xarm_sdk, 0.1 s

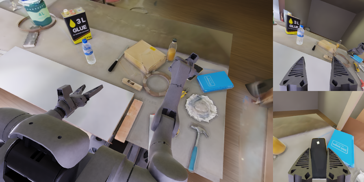R 789 -272 68, 67 -32 -67, -41 -91 2, 73. L 354 253 143, 93 -1 -36, 12 -93 34, 119. Camera 1 -173 836, 51 21 -83, 40 -92 1
right.set_servo_cartesian([789.2, -272.3, 68.2, 178.0, -48.0, -23.0])
right.set_gripper_position(514)
left.set_servo_cartesian([353.7, 252.7, 143.1, 137.0, -60.1, 46.3])
left.set_gripper_position(843)

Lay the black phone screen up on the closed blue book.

right.set_servo_cartesian([788.4, -273.4, 68.7, 179.9, -48.1, -24.6])
right.set_gripper_position(479)
